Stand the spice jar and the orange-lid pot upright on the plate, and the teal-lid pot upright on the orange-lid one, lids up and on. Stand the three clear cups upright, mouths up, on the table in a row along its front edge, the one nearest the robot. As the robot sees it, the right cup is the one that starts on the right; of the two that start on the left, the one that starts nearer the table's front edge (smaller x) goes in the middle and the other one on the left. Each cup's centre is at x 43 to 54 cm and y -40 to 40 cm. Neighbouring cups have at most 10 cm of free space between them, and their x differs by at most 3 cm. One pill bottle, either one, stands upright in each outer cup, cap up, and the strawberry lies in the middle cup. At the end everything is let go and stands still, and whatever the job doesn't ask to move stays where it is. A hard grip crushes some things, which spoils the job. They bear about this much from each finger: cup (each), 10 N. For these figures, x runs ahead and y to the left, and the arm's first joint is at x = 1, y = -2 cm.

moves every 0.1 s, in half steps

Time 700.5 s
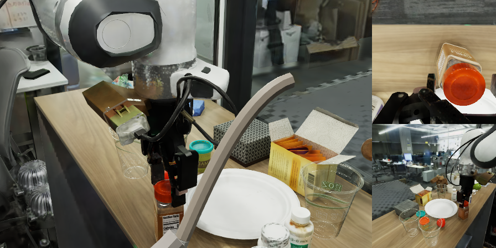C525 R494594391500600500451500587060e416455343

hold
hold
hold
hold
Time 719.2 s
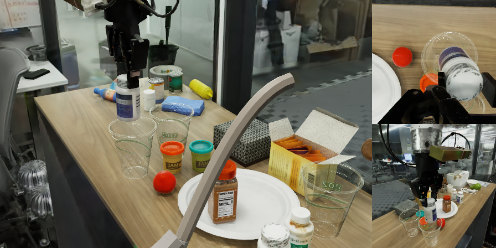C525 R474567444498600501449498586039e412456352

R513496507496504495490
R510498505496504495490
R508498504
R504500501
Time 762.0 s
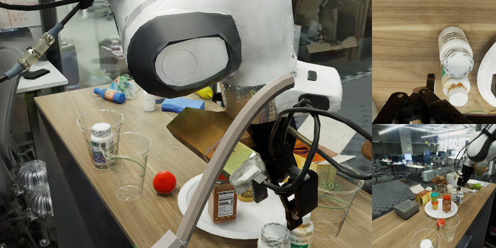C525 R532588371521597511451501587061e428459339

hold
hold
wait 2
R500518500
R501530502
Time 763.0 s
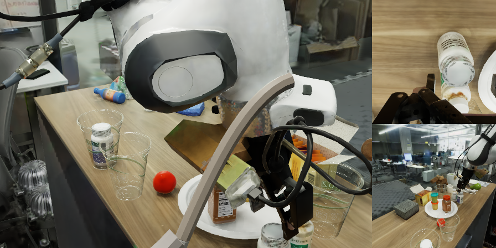C525 R532593371521597511451501587061e430460339

R507532502
R507530502
R507530502
R507528502
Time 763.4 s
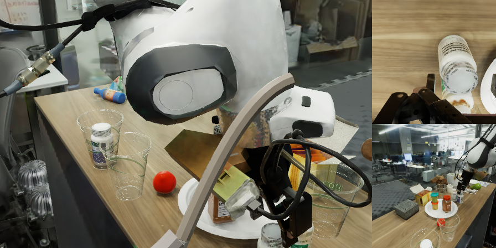C525 R532596371521597511451501587061e432461340

R505522503
R506516505
R506512505
R508508504
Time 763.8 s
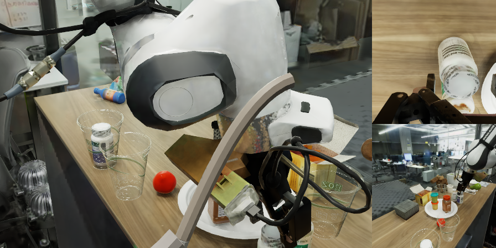C525 R532597371521597511451501587061e434462340

R507508502
R507508502
R507508502
R507506502
R507504502
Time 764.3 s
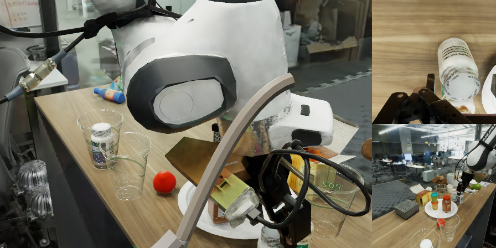C525 R532598371521597511451500587061e434462340

R507500502
R504500501
hold
hold
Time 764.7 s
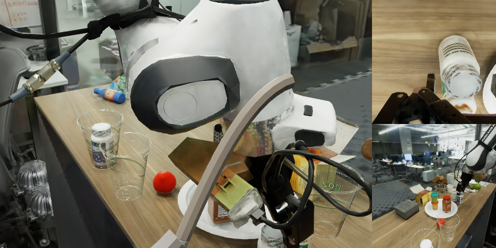C525 R533599372521597511451500587061e435462340

hold
hold
R497498499500500500460
R497498499500500500460
R497498499500500500460
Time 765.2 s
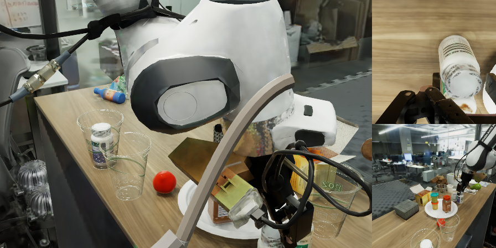C525 R533599372521597511451500587046e435462340

R497498499500500500460
R497498499500500500460
R497500499500500500462
R497500499500500500462
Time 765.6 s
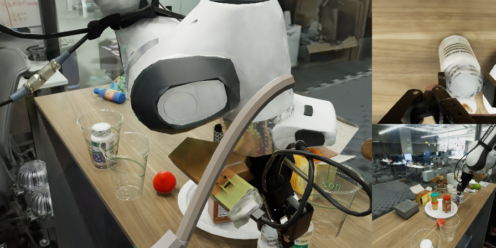C525 R533598372521597511451500587039e434462340

R497500499500500500462
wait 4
R497480499
R497460499
R497434499
R496416499
R494388500
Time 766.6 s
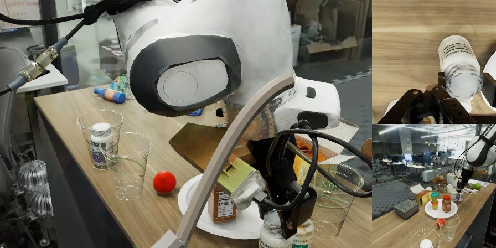C525 R533591372522597511451501587039e430460339

R494370500
R502370508
R509376516
R527410533
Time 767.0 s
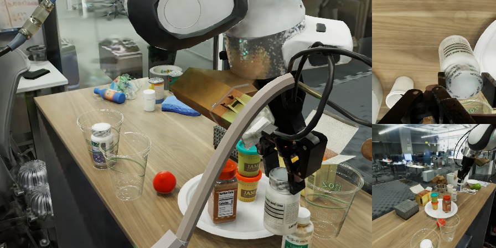C525 R534573372522597512450501587039e421456338

R543438551
R558466564
R568482571
R579494572499504504490
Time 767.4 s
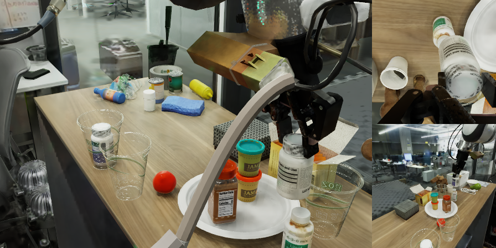C525 R540566380523597513449500586039e422457339

R585500570497504505490
R566504550497504505490
R563504547497504503490
R557504543497504503490
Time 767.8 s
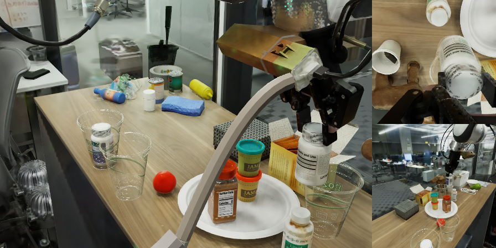C525 R549566388522597514449499586039e430460342

R556500543497504503490
R542500535497506503490
R539500530497506503490
R536502527496506501490
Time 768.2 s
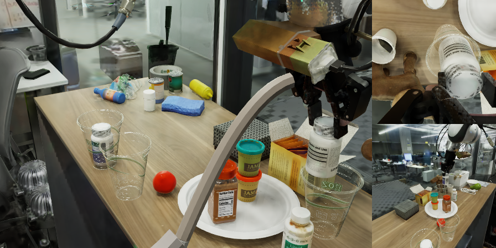C525 R554566392521597514449499586039e435463344

R533502523496504501490
R530502522496504501490
R527502521497504503490
R527502519495506504490
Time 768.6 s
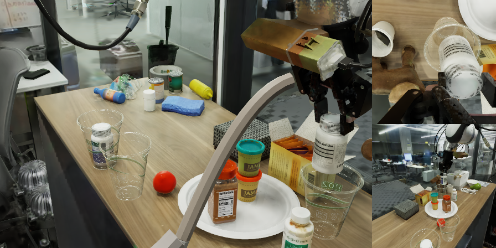C525 R557566395522597514449499586039e438465345

R525502519495506504490
R525502519496506501490
R522502516496506501490
R516504510496504501490
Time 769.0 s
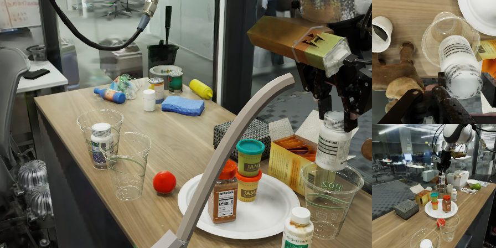C525 R559566397521597514449499586039e440466346

R513504507496504501490
R509502503496504501490
R509502503496504501490
R509502503496504501490
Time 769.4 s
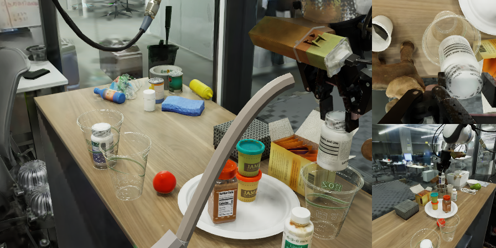C525 R559566397521597513449499586039e440466346

R508502504496504501490
R506502505
R503502503
hold
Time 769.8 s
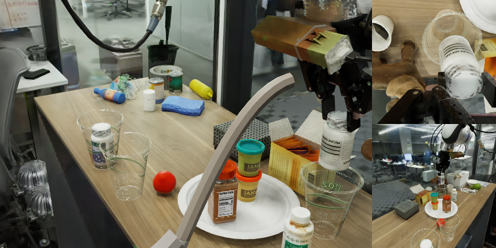C525 R560566398521597512451500587039e441467346

hold
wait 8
R499524498
R500548500
R500576500
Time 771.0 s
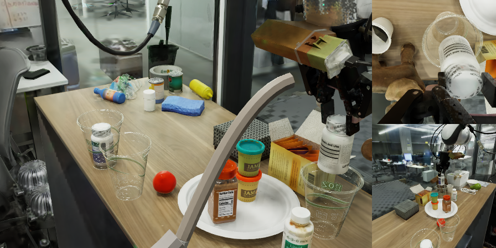C525 R560569398520597511451500587039e442468347

R503596501
R505604503
R505606503
R505600503
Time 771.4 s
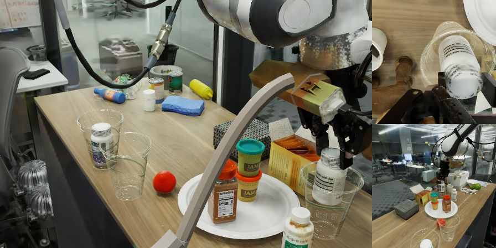C525 R560584397519598511451500587039e447472348

R505594503
R504570501
R503550497
R500526479
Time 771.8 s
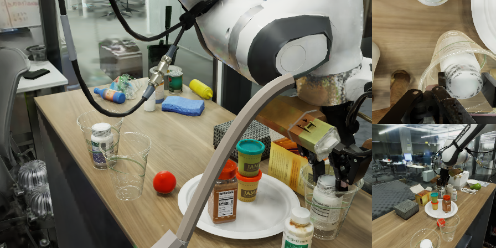C525 R560595397519598511451500587039e452476349

R497510463
R498502446
R498498434
R501494422
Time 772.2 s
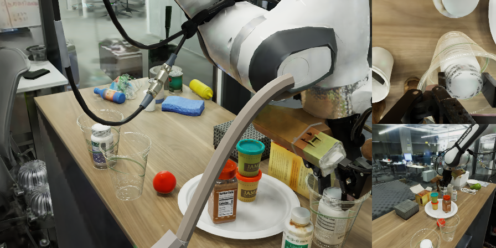C525 R561597390520598510452501588039e452476347

R502492420
R497490423
R492490429505496496490
R481492433506496498490
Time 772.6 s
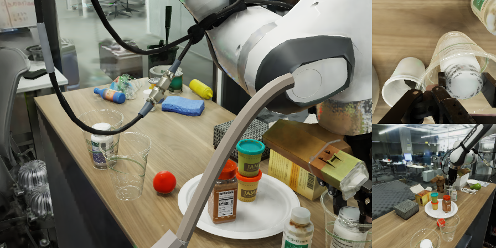C525 R562596377520598509452502588039e452475343

R473492435506498498490
R465492436506498498490
R458490434507496496490
R448490435507496496490
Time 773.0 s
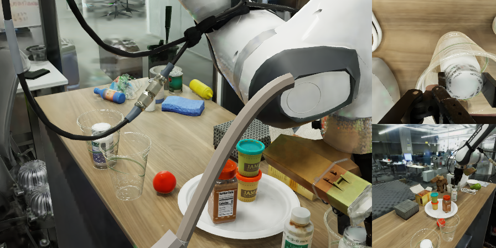C525 R560597366520598509452502588039e450473338

R439490433507496496490
R423490442505498496490
R412490452505498496490
R399490471505498496490
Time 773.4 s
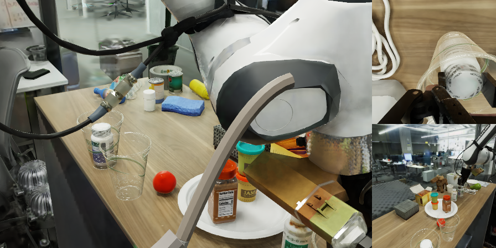C525 R552597356520598510452501588039e444468335

R390490484505496496490
R385490501503496497490
R382490512
R384488524
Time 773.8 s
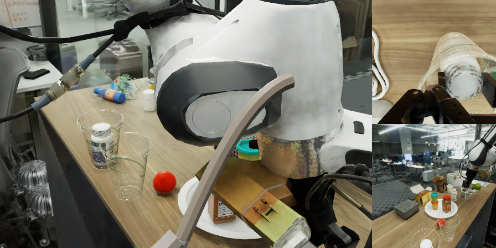C525 R538597357519598510451500587039e436463334

R386488530
R390488537
R394488542503502495490
R397488547503504495490
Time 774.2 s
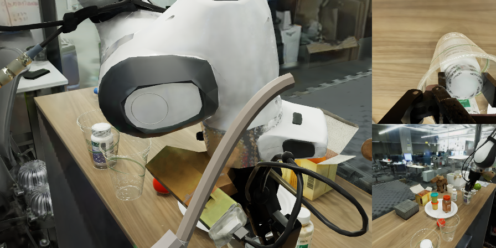C525 R524597362518598511449500586039e428459336

R400488550503504495490
R404488553503504495490
R408488554503504495490
R411488557503504495490
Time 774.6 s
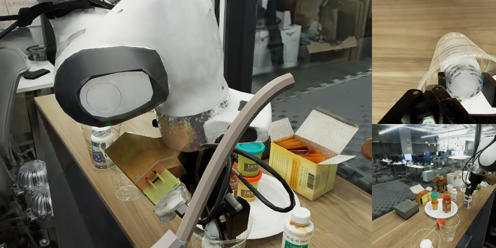C525 R511597372518598511449500586039e420456338

R416488558503504495490
R421488561503504495490
R425488561502504493490
R448488542502504493490
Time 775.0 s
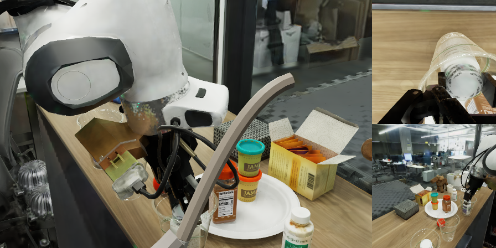C525 R500597382518598512450499587039e415455340

R457488537500502494490
R465490534500502494490
R469490535500502494490
R474490529502502493490
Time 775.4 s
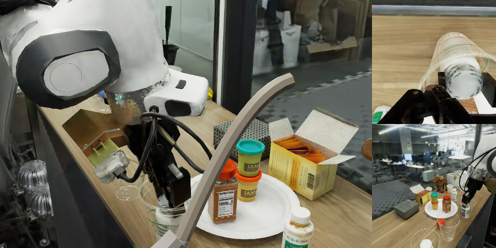C525 R495596388518598511450499587039e412454341

R479492526502502493490
R481494521503502495490
R485496517
R486496517
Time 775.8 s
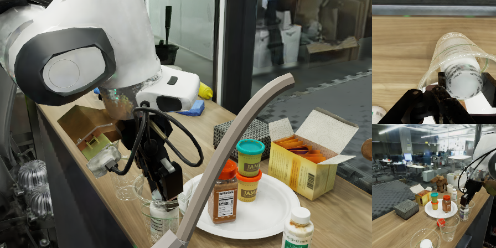C525 R493596392519598511450499587039e412454342

R486498517
R489498518
R489500518
R489500518
